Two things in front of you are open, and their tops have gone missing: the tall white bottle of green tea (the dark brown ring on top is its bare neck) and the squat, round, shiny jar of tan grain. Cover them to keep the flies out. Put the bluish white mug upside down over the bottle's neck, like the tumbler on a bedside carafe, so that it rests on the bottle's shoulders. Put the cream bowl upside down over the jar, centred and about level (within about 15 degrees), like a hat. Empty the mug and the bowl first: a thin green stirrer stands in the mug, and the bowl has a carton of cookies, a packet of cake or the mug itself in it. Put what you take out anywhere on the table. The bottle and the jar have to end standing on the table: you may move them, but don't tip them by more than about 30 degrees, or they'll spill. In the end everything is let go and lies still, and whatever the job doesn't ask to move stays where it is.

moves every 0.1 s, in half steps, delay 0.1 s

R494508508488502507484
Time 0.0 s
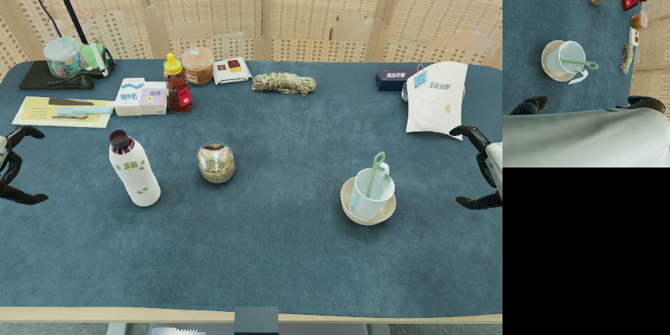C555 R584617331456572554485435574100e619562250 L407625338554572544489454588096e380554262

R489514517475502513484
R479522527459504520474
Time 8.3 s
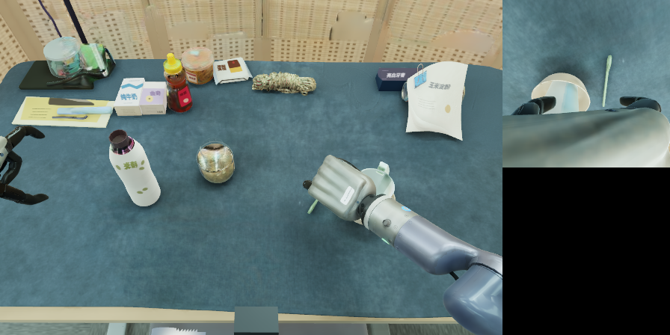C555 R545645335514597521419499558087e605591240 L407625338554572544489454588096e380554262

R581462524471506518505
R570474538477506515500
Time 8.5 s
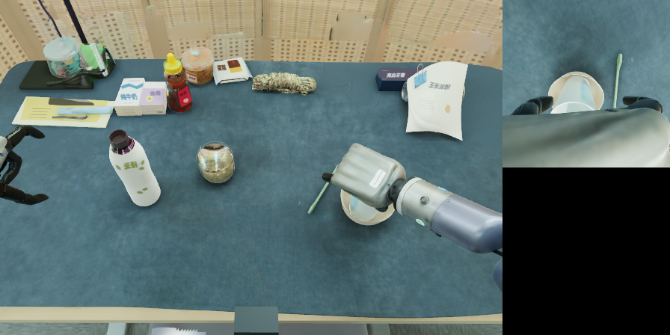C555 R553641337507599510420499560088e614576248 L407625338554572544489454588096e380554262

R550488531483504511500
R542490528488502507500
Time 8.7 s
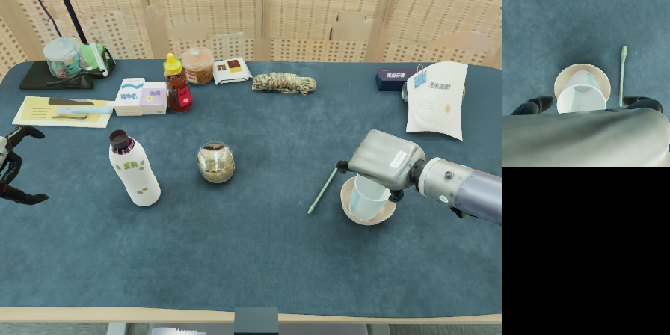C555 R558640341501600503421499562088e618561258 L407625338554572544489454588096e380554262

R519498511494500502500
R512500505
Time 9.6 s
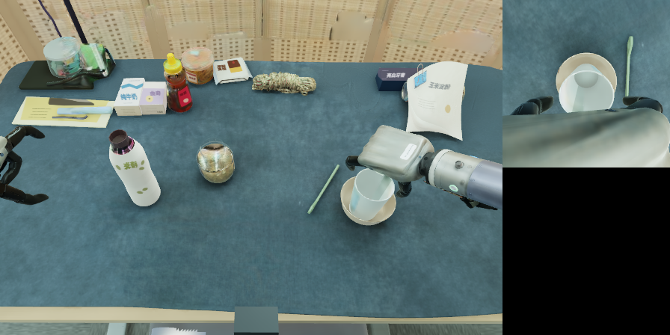C555 R560645342500600501421500562088e617558264 L407625338554572544489454588096e380554262

R500536500
R500528500
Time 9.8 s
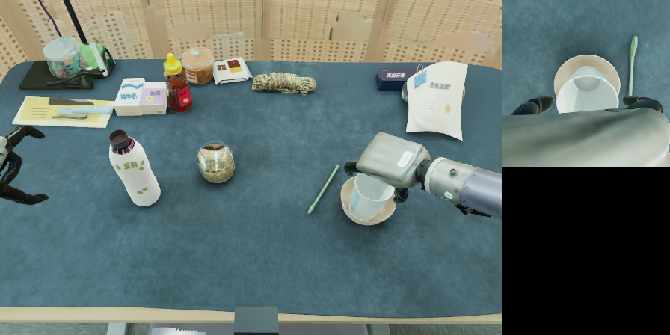C555 R561650342500600500422500562088e616561265 L407625338554572544489454588096e380554262

R498514500500500500460
R500506500500500500460
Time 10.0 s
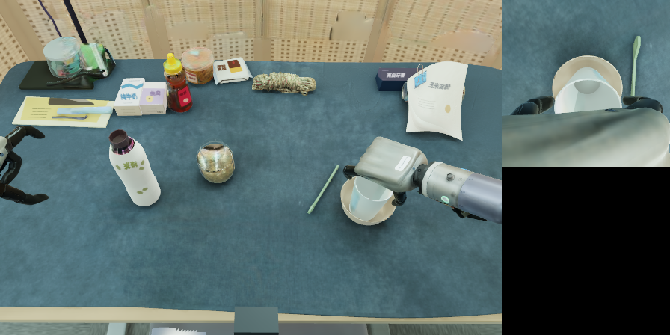C555 R560651342500600500422500562075e616562265 L407625338554572544489454588096e380554262

R500500502500500500480
R500500502500500500484
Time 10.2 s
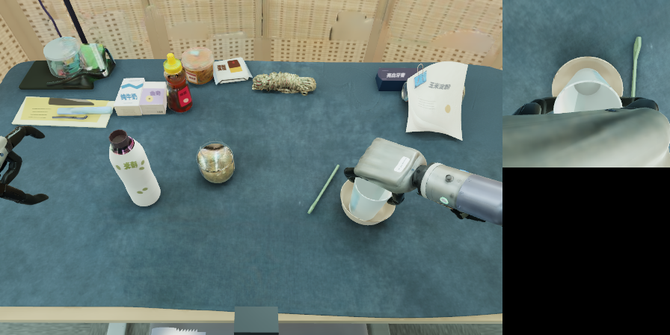C555 R560651342500600500422500562071e616562265 L407625338554572544489454588096e380554262

R500500502500500500484
R502500502500500500484
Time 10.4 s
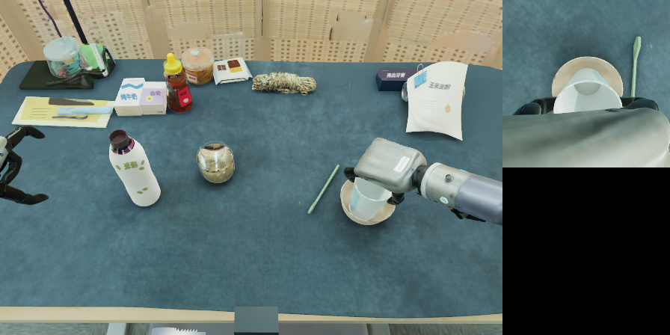C555 R560651342500600500422500562071e616562265 L407625338554572544489454588096e380554262

hold
hold
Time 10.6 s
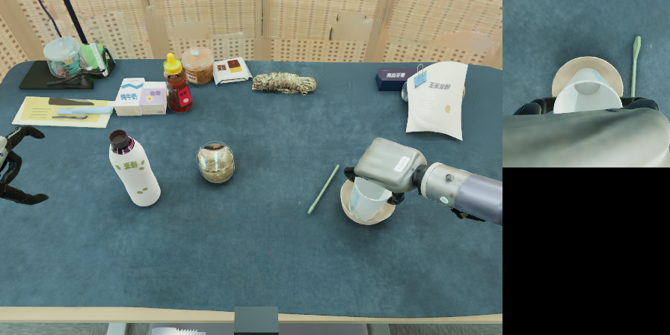C555 R560651342500600500422500562071e616562265 L407625338554572544489454588096e380554262

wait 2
R500470500 L514494501500504498500
R500442500 L526488503500508496500
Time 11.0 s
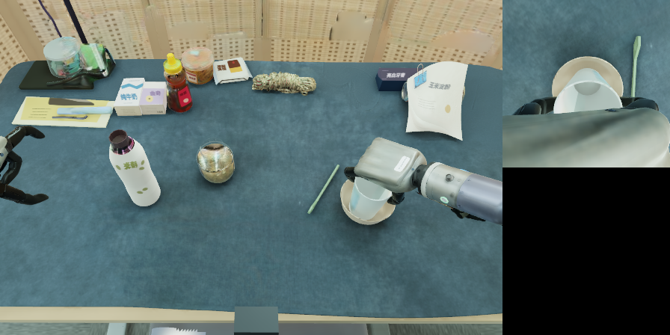C555 R561650341501600500421501562071e616560265 L408625338555572544489454588096e380554262

R494414502498500504490 L544482506498516494500
R494404500496502504490 L554478507498518494500
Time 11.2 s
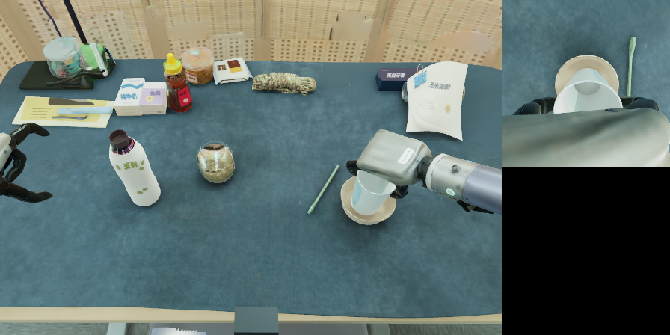C555 R560642341499600498422500562071e617554264 L412623339558570540493455589096e381552263

R466420504479512517490 L567472508498522492495
R436444501460522534490 L576470506495524490495
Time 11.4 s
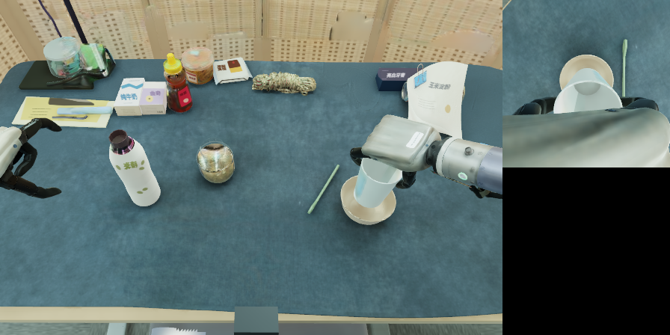C555 R557633342492599492425500566071e616546267 L419620339563569535498456590096e381550266

R422466502450524539490 L579468508495526490500
R424480506448526539490 L579468508497526490500
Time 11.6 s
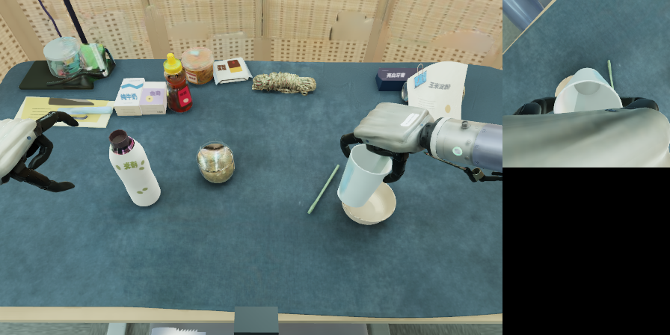C555 R549629341474593474432501573071e611538275 L427617340569567528504457590094e382547268

R424486506450524539490 L577468508498526492500
R424490504450524539490 L579468510497526490500
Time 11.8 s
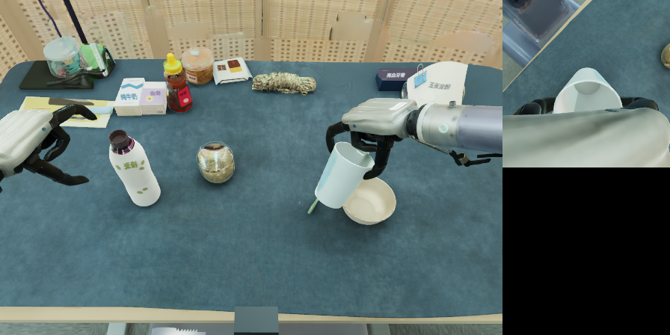C555 R540627342456581461440506580071e603533283 L435614341573565521511458590094e383544272

R422494502450524541490 L575468510497526490500
R420496500450524541490 L573470508497524490500
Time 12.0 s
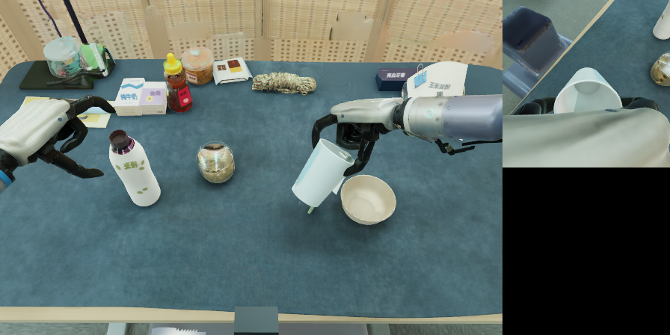C555 R532626343440564452447513584071e597532290 L442611342578561513517459589094e384542275

R418496498448524543490 L564474506498520494500
R416496499448524543490 L558476507498518494500
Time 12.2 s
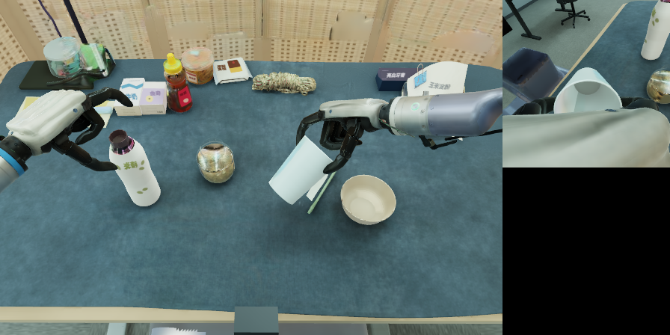C555 R524625343426543449454522586071e592534295 L449608343580560507523459588094e385541278

R416496497448524543490 L544480506500516494500
R416494497446526543490 L534486504500512496500
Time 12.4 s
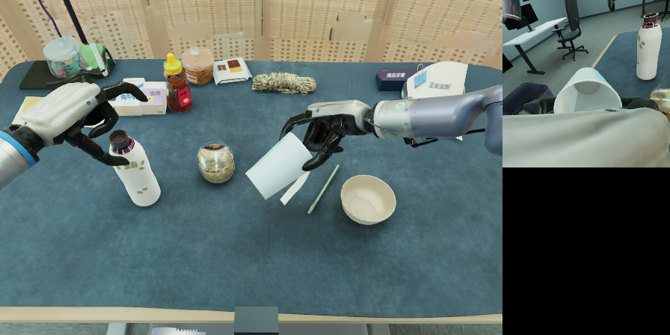C555 R516624343416520450458532585071e588539298 L454606343582557502526459587094e386540280

R416494497446526545490 L522492503500508498500
R414494497446526545490 L516494501
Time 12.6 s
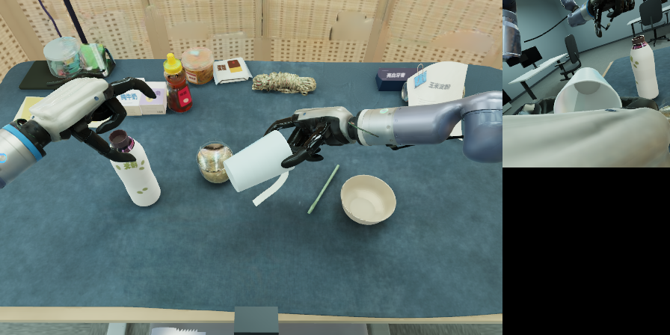C555 R507623344409496458460542582071e584544301 L456605343582557500529459587094e387540281

R414494497446528545490 L506498502
R414490497448528545490
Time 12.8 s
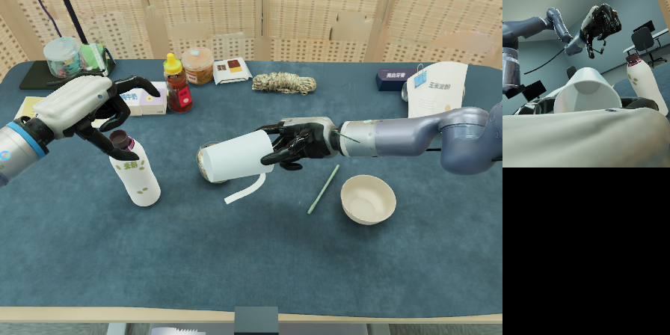C555 R498622344408474470461551576071e582550302 L457605344582557499529459586094e387540281

R424492498452526541490e468556508
R434494500456524536490e468550506
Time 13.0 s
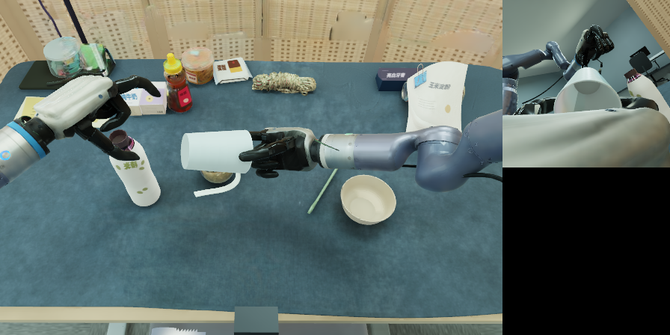C555 R491621344411457486460559570071e579556303 L457605344582557499529459586094e387540281

R450494499467516528490
R462494498477512521490
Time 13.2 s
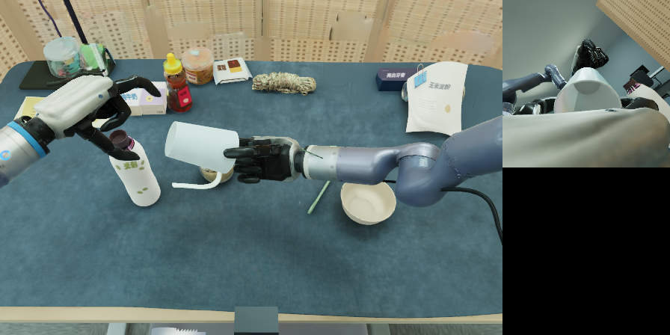C555 R485621343415447497458563565071e577560304 L457605344582557499529459586094e387540281

R482496501491506511490
R496500500
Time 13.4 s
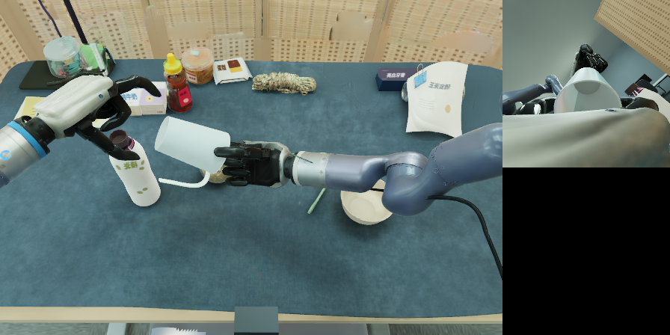C555 R483621343418443501457564564071e576562304 L457605344582557499529459586094e387540281

hold
hold
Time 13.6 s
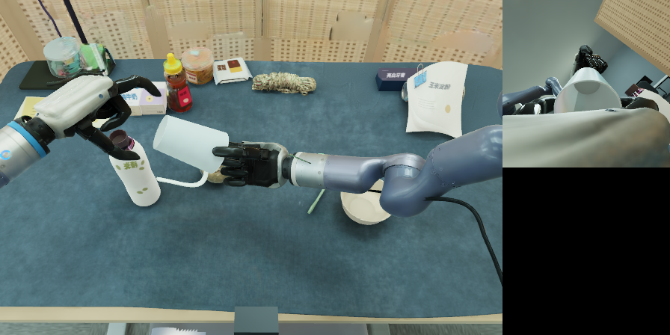C555 R483621344418443501457564564071e575562304 L457605344582557499529459586094e387540281

hold
L520514499
L540528498
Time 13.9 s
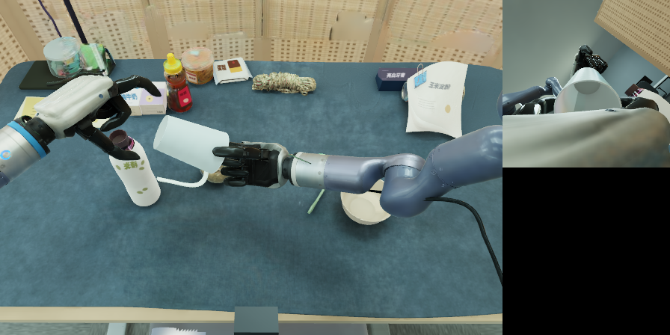C555 R483621344418443502457564564071e575562304 L458606344582557500529458586094e387541282

L546528493
L538522496
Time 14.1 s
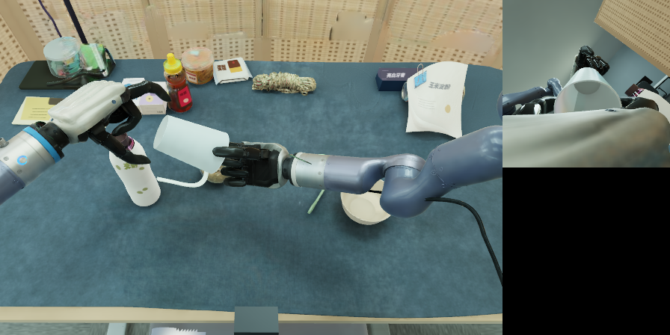C555 R483621343418443502457564564071e576562304 L463609343582557500529458586094e388545283

L520510499500500498460
L508502500500500498460
